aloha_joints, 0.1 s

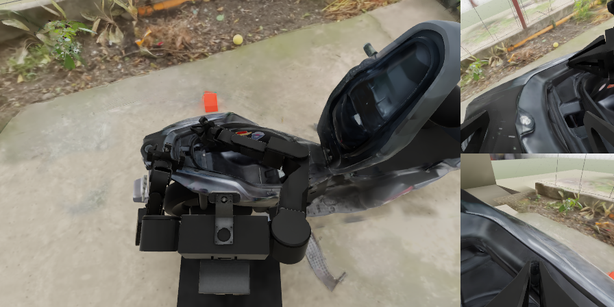R joints -67 13 85 -82 -68 -5 10, 518 168 981, 43 87 -23, 90 -44 0, 9. L joints 11 -21 2 140 12 -3 -81, 376 250 1046, 93 2 -36, -9 -95 -29, 99. Camera -168 -41 2066, 46 3 -89, 3 -100 -2
[0.187, -0.365, 0.038, 2.450, 0.212, -0.050, -1.411, 0.99, -1.169, 0.220, 1.478, -1.423, -1.190, -0.091, 0.174, 0.09]

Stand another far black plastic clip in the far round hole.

[0.187, -0.365, 0.038, 2.450, 0.212, -0.050, -1.411, 0.99, -1.169, 0.220, 1.480, -1.421, -1.191, -0.089, 0.171, 0.24]
